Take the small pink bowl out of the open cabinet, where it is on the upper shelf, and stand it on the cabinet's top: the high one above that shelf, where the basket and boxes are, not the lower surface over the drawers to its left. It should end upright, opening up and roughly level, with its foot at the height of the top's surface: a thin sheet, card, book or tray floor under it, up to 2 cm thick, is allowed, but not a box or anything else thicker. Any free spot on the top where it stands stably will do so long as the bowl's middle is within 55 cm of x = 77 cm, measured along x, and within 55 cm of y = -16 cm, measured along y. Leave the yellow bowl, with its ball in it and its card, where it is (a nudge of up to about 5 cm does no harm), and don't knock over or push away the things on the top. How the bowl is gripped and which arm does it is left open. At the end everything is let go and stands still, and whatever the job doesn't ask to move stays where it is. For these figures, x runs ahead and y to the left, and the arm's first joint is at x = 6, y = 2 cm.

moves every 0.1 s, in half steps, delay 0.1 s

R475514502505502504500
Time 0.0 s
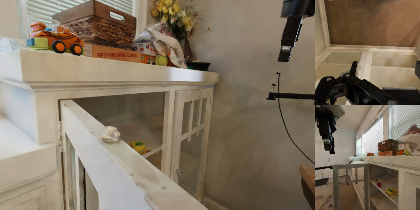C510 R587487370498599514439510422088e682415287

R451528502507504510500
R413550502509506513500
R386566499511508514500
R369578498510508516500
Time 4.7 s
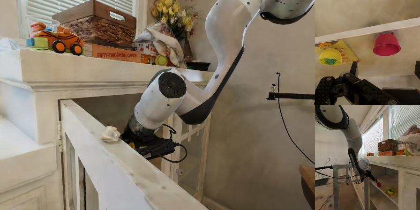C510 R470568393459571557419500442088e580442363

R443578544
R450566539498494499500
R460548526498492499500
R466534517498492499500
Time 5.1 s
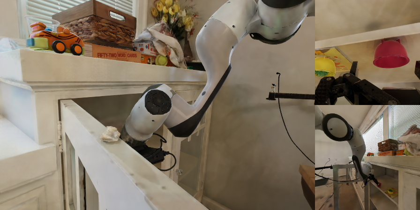C510 R465578400460571558418501443088e576453365

R474520508498492499500
R481510502498494499500
R486506498498494499500
R491504496496494498500
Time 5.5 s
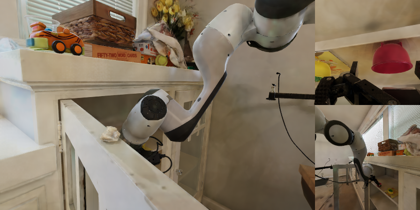C510 R463580401459570559418501442088e575457365

R493504497496494498500
R495504498496494498500
R496504498496494498500
R498504499
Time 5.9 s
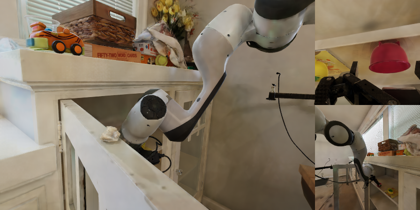C510 R462580401458571557420500441088e575458365

hold
hold
hold
hold
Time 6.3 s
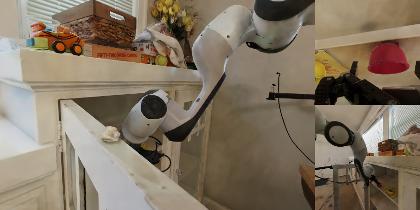C510 R461580401457571556420500439088e575458365

hold
R503500499500502500460
R503500499500502500460
R503500499500502500460
R503500499500502500460
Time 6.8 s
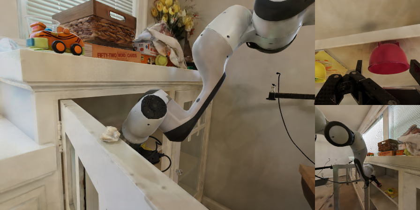C510 R461580401458571556420500440071e575458365

R503498499500502500460
R503498499500502500460
R503488497500502500460
R507476494500500500460
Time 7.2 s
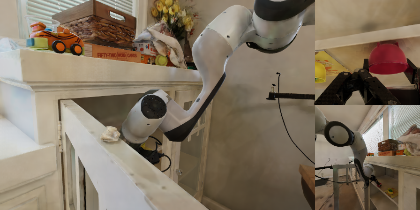C510 R462580401458571556420500440057e575458365

R526456481
R545436468
R581420442
R611412425
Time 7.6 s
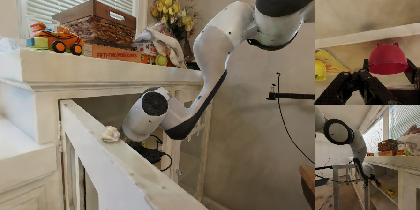C510 R463577397457572555421499439057e577452364

R631402415
R642392415506504501490
R638370429508504501490
R629354442510504502490
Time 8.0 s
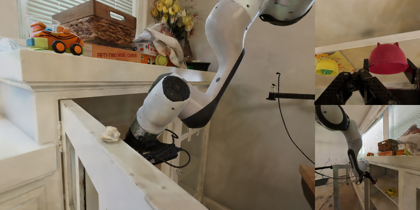C510 R475568385458574553421498439057e582437361

R610334466510504502490
R593322483508506501490
R572314497506504501490
R556312503
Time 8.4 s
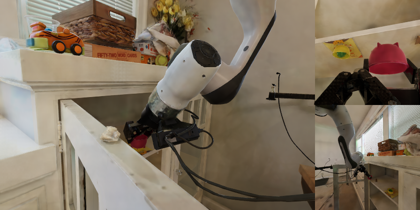C510 R487544379458573554420498440057e595417350

R546314510
R542320510
R540324509
R539326507
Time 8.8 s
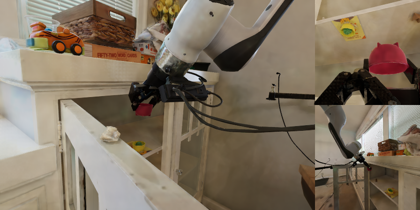C510 R489518380458573554420498441057e608404339

R539328507
R539328507507500499490
R537330506507500499490
R536330508507498499490
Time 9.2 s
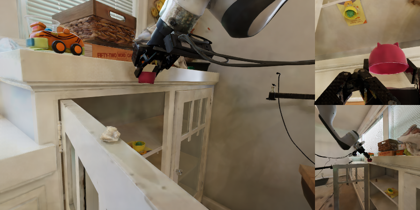C510 R490496382458573554419498441057e618398328

R514344526
R493360545505500498490
R453414569503502497490
R417464585
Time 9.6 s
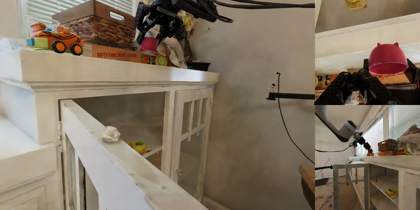C510 R489471386456571555420498440057e623397322

R403512588
R395542586
R410554573
R426552561
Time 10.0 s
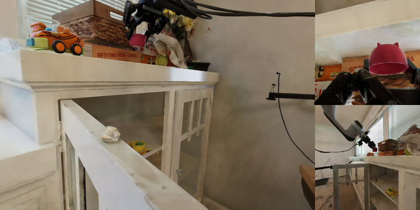C510 R477474397457572554421498439057e616400331

R446538541503504497490
R463524527505506498490
R476508518507506499490
R488496512506508501490
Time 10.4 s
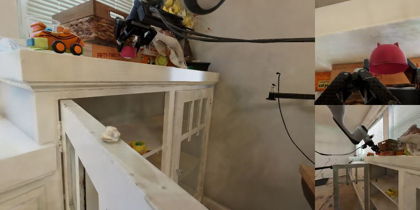C510 R472480401457573552422498438057e609404339

R495492511506508501490
R498490510506508501490
R500490511507506499490
R500492511507506499490
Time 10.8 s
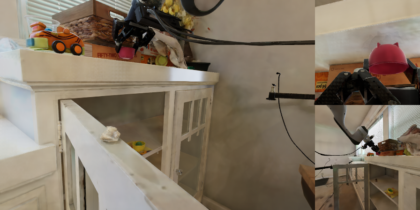C510 R471481401457573553421498439057e608404340

R499494508504506500490
R498496505
R498500504
hold
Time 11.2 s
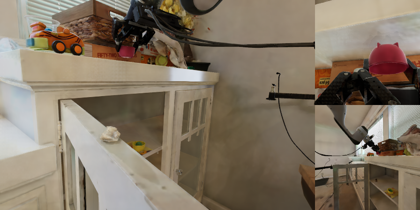C510 R470480402459572556419500441057e607404339

hold
hold
hold
hold
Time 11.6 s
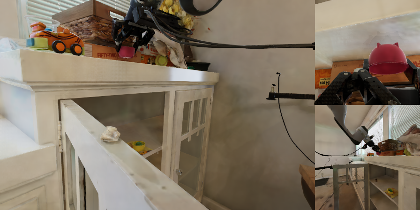C510 R470480403459572556419500441057e607405340

hold
R501506498
R501512498
R501512498
R501516498
R502518496
R502518496
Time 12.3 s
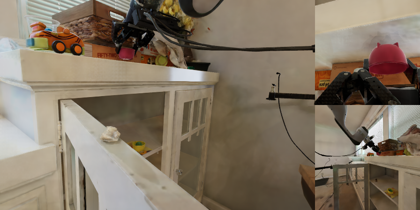C510 R470482403459572556419500441057e606405340

R502520496
R502520496
R502522496
R502522496
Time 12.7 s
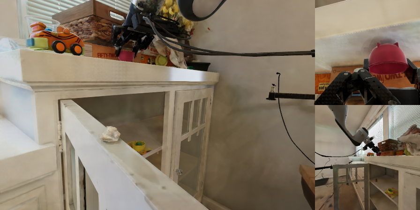C510 R470484403459572557419501441057e606406341

R502528495
R502534495
R502540495
R503546493
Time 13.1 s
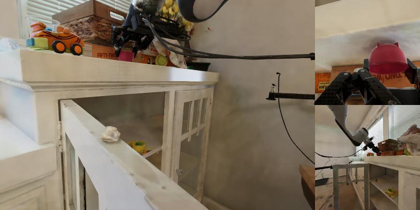C510 R470484403459570558419501442057e605406341

R500500500500500500490
hold
hold
hold
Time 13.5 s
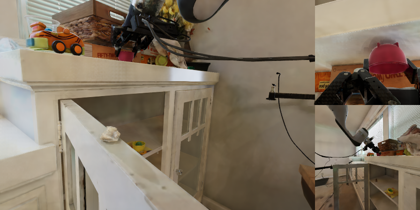C510 R470483403459570559419501442057e605406341

R501502498500500500524
R501502498500500500524
R501500498500500500524
R501500498500500500517
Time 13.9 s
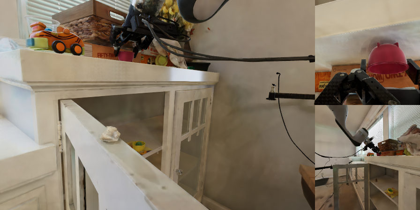C510 R470483403459570559419501442069e605406340

R509484489500500500508
R516470479
R531444461
R546422448
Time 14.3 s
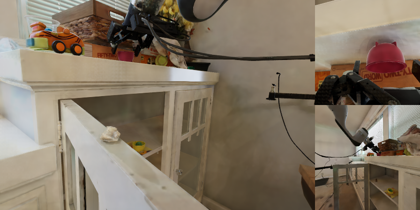C510 R469481402458570558418500442081e607405339

R560410435
R572408429
R569426439501500494500
R564446452501500494500
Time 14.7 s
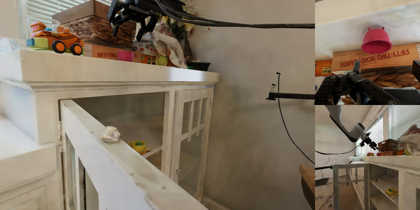C510 R473467394457569558418498442081e613401332

R551474470501498494500
R539494482501498494500
R531506490501498494500
R525508494501498494500
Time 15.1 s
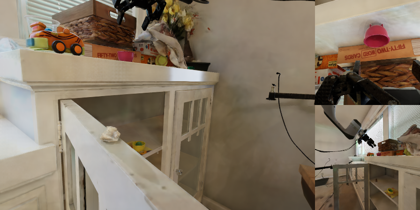C510 R477463391458570558418499442081e617398327

R522504495
R520502496
R519500498
R516498499
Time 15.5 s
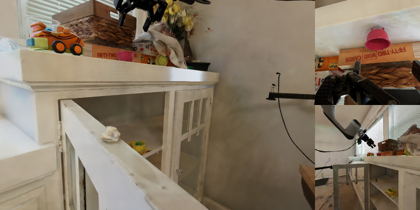C510 R478464390459570558419500442081e618398327

R511498500
R504498500
hold
hold
